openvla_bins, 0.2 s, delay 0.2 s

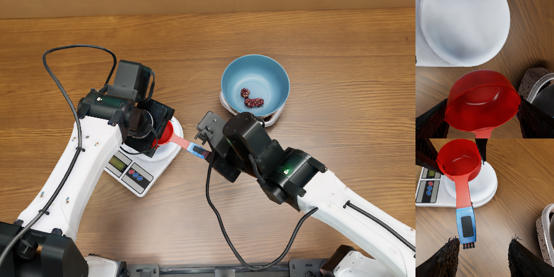R 12 17 756, -50 -17 85, 57 -80 18, 44. L -108 -17 793, 25 11 96, 43 -90 -1, 61. Camera 897, -1 -34 -94

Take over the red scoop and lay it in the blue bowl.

125 130 127 131 126 122 130 128 128 128 128 128 128 146
